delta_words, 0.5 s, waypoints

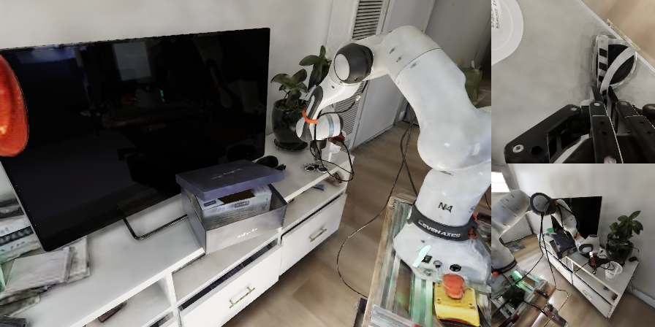R 357 728 1163, 12 99 8, -14 10 -99, 8. Camera 752, 1 53 85, 100 -2 0

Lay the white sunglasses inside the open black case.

R left 29 up 92 near 12 tipaway 3 ccw 14 tipleft 1 close 8
